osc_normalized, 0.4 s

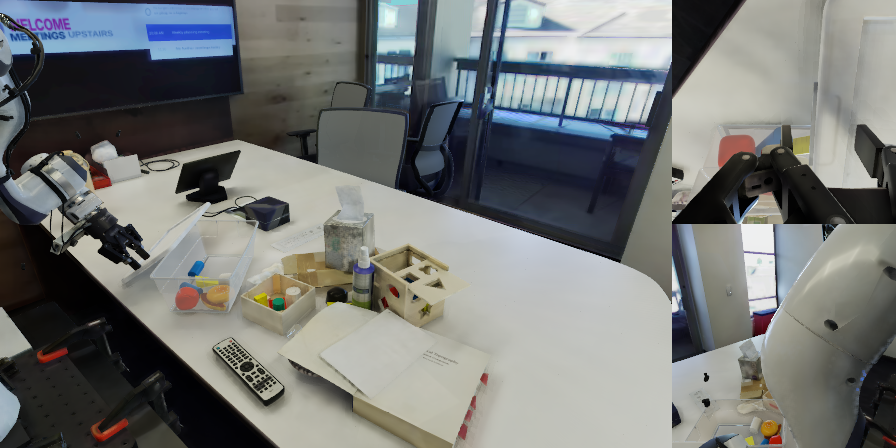R 441 424 82, 36 -48 -80, 79 61 -1, 50. Camera 41 -599 649, 69 58 -43, 64 -77 -1

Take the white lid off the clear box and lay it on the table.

[-0.001, 0.001, -0.003, -0.005, 0.005, 0.001, -0.13]
